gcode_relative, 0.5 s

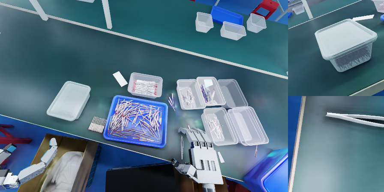R 313 -176 19, 2 15 -99, -73 68 9, 120, tips -101 -41 148, -148 -179 139, -118 -196 137, -97 -225 130. L 391 472 107, 94 -1 -35, -1 -100 1, 107, tips -104 45 145, -136 173 142, -106 187 141, -75 199 139. Camera 348 62 631, 41 -12 -90, -9 -99 10

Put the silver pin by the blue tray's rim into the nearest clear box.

T1 G91 G1 X-1.8 Y-0.1 Z16.0 A0.0 B0.0 C0.0 S119.3
T1 M100 (ring) 3.9 5.9 2.7
T2 G91 G1 X0.0 Y0.0 Z0.0 A0.0 B0.0 C0.0 S108.8
